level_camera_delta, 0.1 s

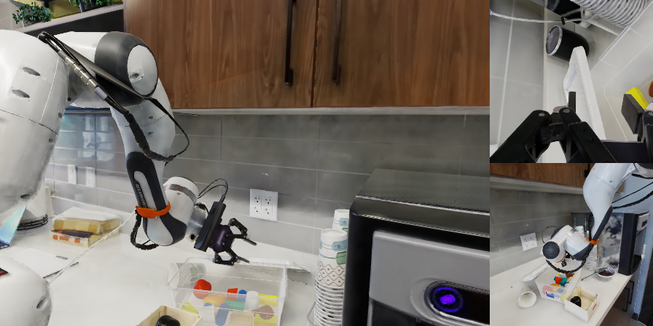R 22 359 841, 87 46 17, -34 82 -46, 49. Camera 545, 0 11 99, 100 -3 0

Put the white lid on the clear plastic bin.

R516508512499495487501
